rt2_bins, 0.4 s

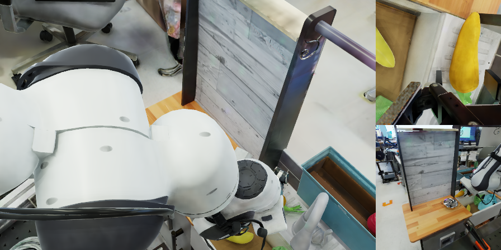R 672 -109 31, 46 10 -88, 83 32 47, 55. Camera 260 -361 884, 33 52 -78, 84 -54 0

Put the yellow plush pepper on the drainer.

0 96 122 176 127 128 128 25
